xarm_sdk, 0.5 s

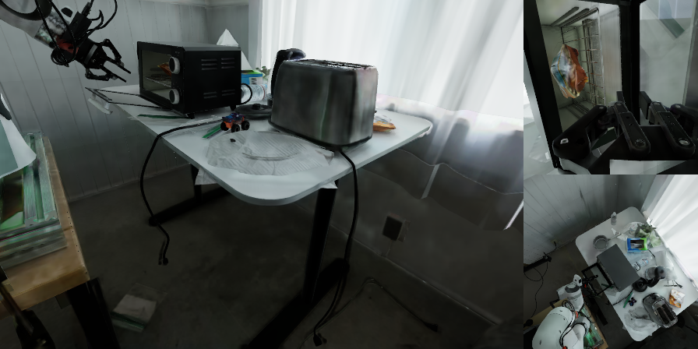R 328 310 116, 79 -2 -61, -61 1 -79, 26. Camera 114 -646 243, 57 67 -48, 77 -63 3
arm.set_servo_cartesian([328.2, 310.0, 115.9, -127.8, 0.0, -91.3])
arm.set_gripper_position(251)

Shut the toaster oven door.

arm.set_servo_cartesian([177.4, 331.2, 87.6, -127.7, -0.2, -87.7])
arm.set_gripper_position(8)
